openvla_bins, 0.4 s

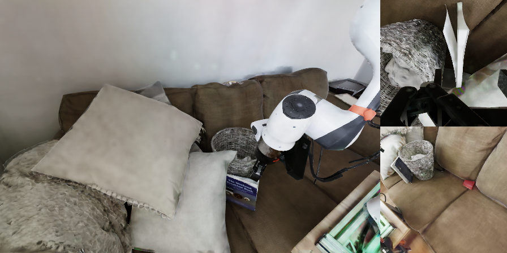R 245 162 684, 0 62 79, -51 68 -53, 68. Camera 832, 6 -83 -56

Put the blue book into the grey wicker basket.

129 131 132 129 127 126 197
